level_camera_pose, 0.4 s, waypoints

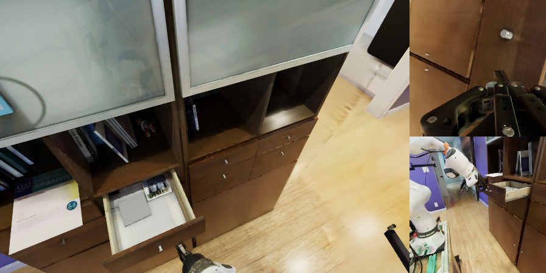R -79 803 217, -44 71 54, -46 -70 54, 0. Camera 1123, 0 74 67, 100 0 0
R480701304456571554454430554000

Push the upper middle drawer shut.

R473699320455571554454429554000
